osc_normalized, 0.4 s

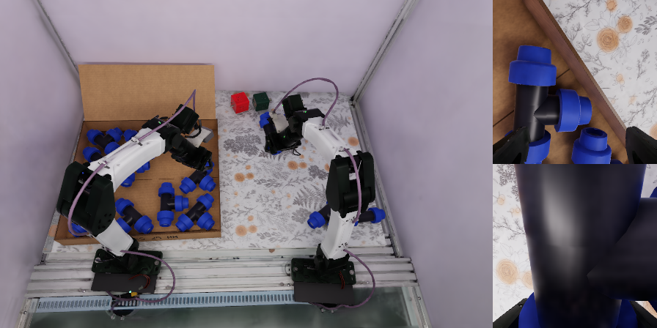R 396 -140 114, 19 30 -93, 43 -88 -20, 55. L 297 104 144, 15 -40 -90, -46 -84 29, 63. Camera -182 3 989, 50 -5 -87, 3 -100 7

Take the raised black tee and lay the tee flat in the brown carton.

[-0.072, 0.259, 0.137, 0.406, -0.132, 0.010, 0.14, 0.095, -0.135, 0.197, -0.409, -0.090, 0.044, -0.34]
